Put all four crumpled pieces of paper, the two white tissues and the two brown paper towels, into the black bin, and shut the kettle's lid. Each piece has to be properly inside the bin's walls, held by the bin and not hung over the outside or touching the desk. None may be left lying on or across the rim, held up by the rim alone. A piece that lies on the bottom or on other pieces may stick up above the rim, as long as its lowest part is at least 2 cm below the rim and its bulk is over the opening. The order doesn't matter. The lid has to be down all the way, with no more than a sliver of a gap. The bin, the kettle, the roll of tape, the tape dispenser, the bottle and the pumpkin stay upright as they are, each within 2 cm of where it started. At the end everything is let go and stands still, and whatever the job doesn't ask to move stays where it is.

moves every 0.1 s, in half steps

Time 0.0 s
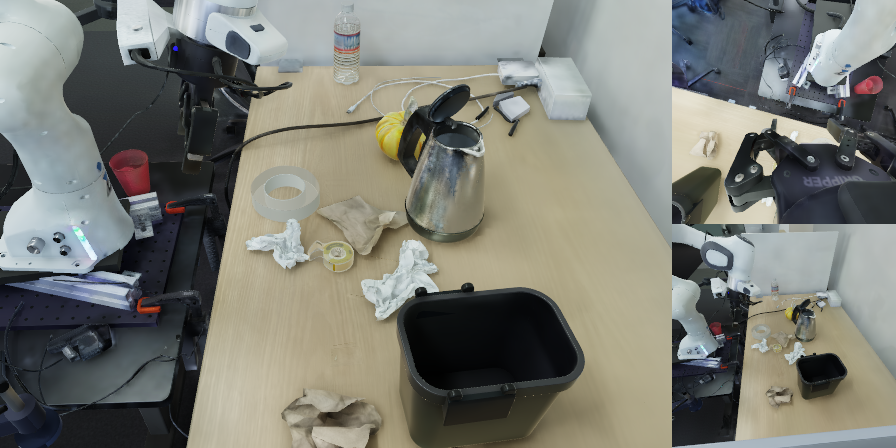C544 R448613397467594489472502596087e354518419

R510508501498510496500
R520516500495520490500
R530526501495528488500
R532530503495532486500
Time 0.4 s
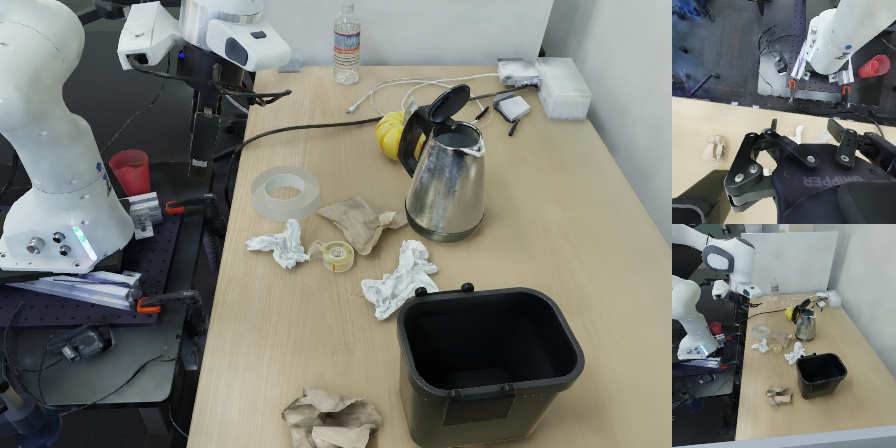C544 R452617397472596491488506599087e356517420

R536528502495534486500
R534528503495534486500
R532528503495532486500
R534530503497532486500
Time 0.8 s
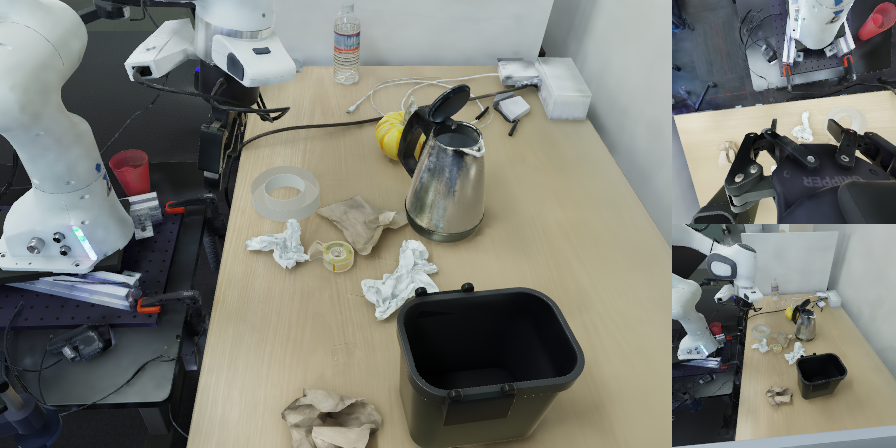C544 R458621397478597493511510599087e360515422

R534530503497534486500
R534530503497534488500
R534530503499534488500
R535530505499534488500
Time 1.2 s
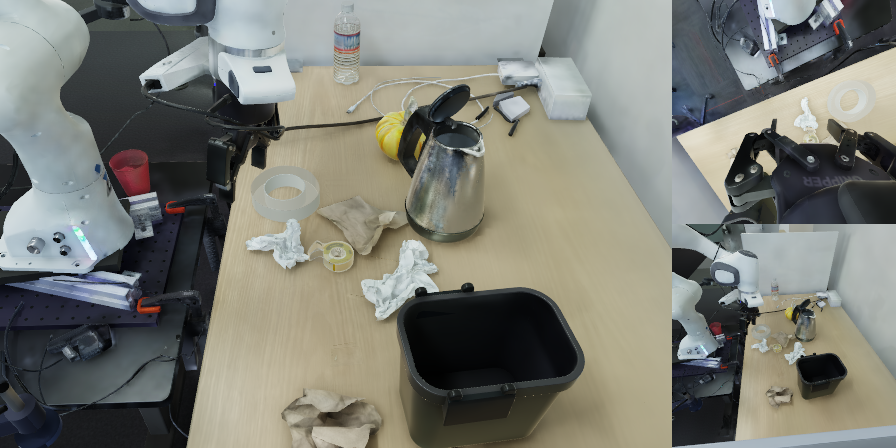C544 R466628398487599496539509592087e367513423

R534528501499534488500
R532528503499534488500
R520518502501520492500
R516516500501516494500
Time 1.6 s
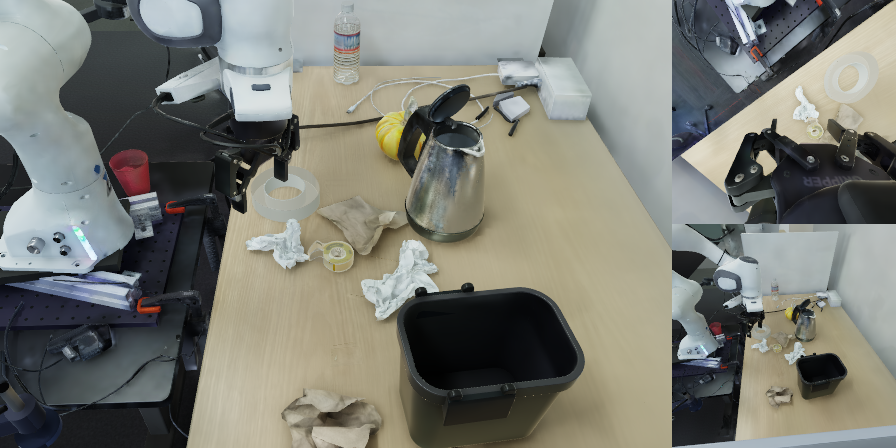C544 R472633398493600498557506582087e372512423

R518514502501520494500
R520518500501520494500
R514514501500514496500
R510508501500510496500
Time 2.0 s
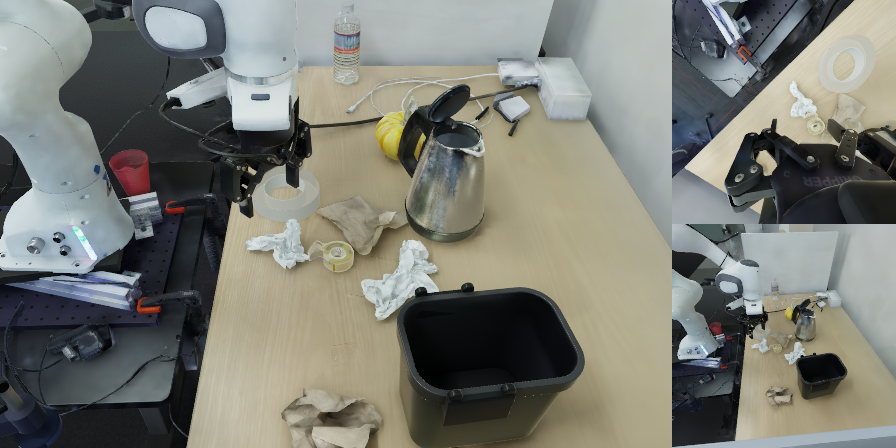C544 R475635398497600499566503575087e376511423

R510508503502510496500
R512512501502512496500
R512512499502512496500
R510510501500510496500
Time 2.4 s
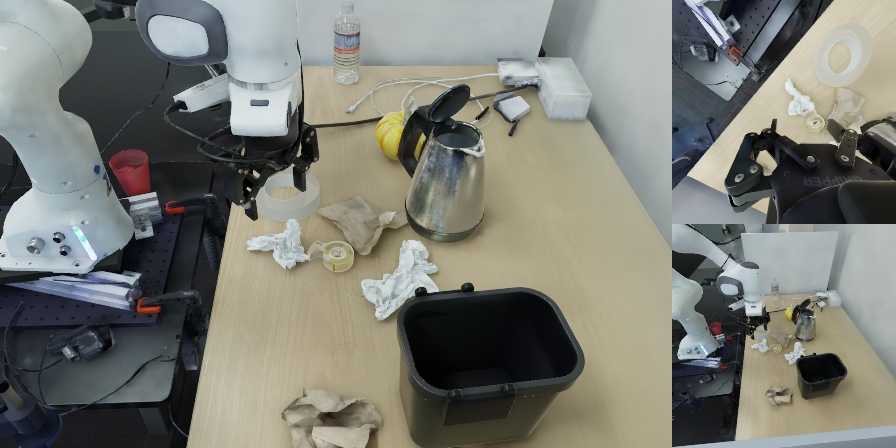C544 R477637399499600500572501570087e377510423

R506506501500506498500
hold
hold
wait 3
R503528508500490500500
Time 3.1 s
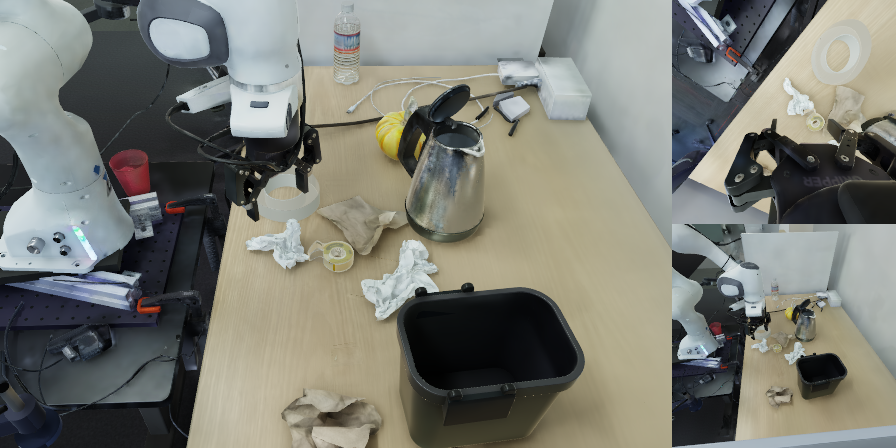C544 R478638399500600500572500569087e380510423

R504554516500480500500
R504576520502482500500
R505570514502486498500
R503542506500492498500
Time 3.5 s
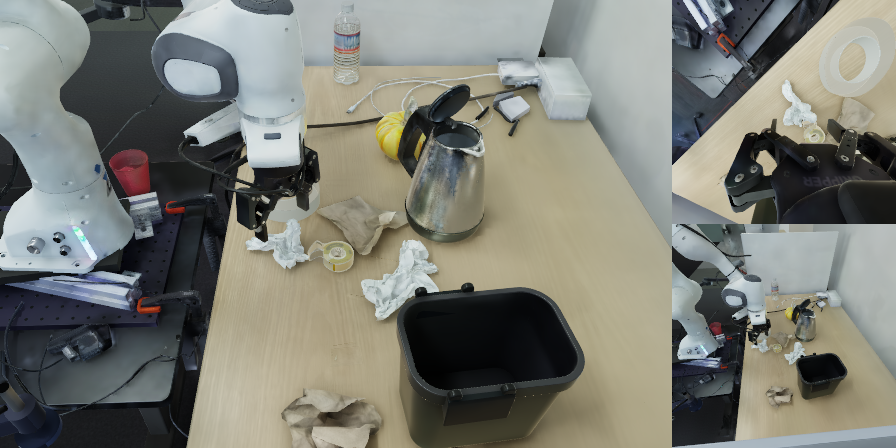C544 R478651402500600500564500577087e391509421

R500536504
R500534504
R500540502
R502526502
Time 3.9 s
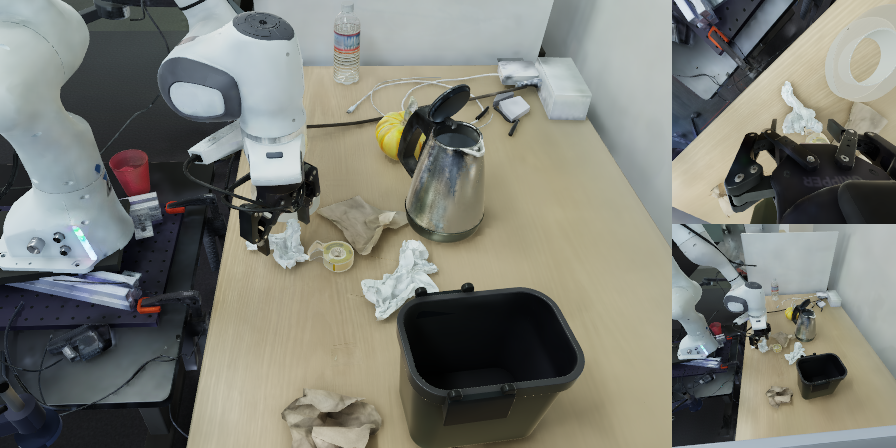C544 R478658402500600499564500577087e399510421

R500516500
R500514500
R500520502
R500518502
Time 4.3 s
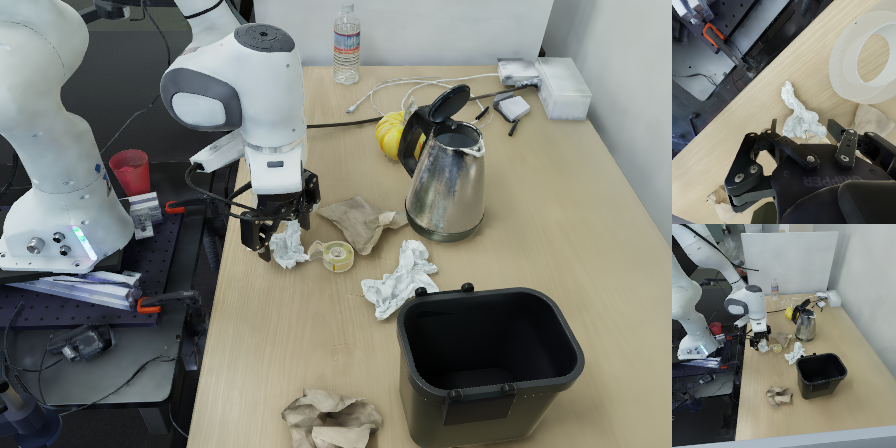C544 R478661402500600499564500577087e403510420

R500514502
R500514500
R500516502
R500512502
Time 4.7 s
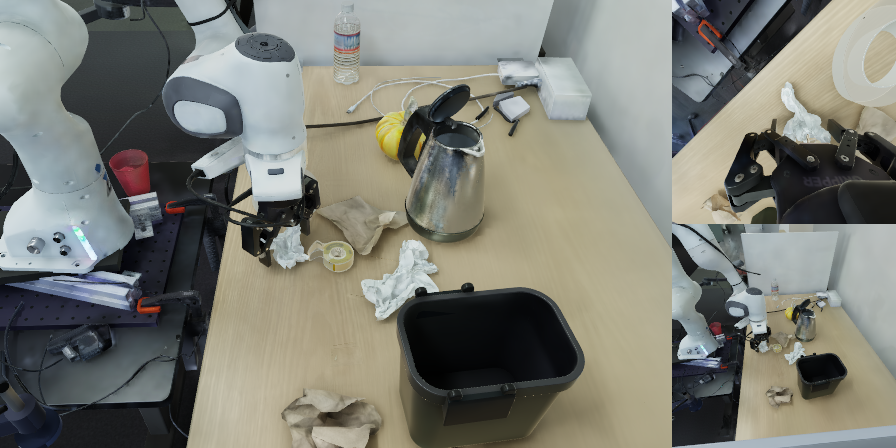C544 R478665402500600499564500577087e407511420

R500504500
hold
hold
hold
hold
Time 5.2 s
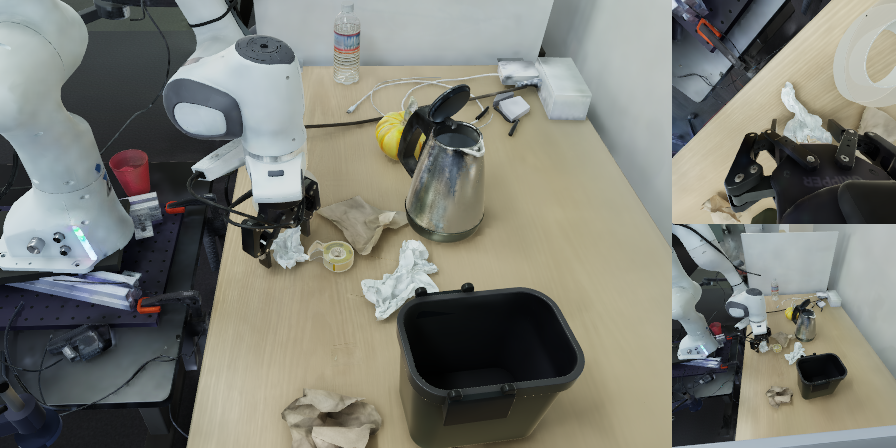C544 R478665402500600499564500577087e407511420

R500498502502498500460
R500500502502498500460
R500500500500500502460
R500500500500500502460
